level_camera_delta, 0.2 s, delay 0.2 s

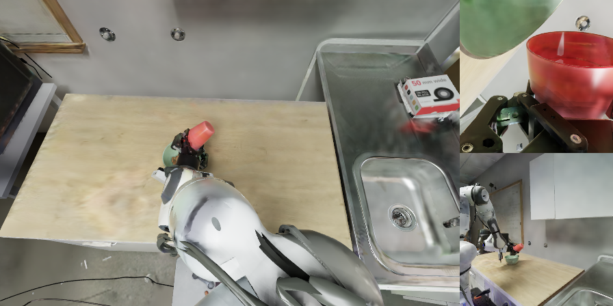R -126 706 422, 6 26 96, -63 -74 24, 70. Camera 855, 0 89 45, 100 0 0

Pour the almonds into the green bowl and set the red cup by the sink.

R508492496501501501460
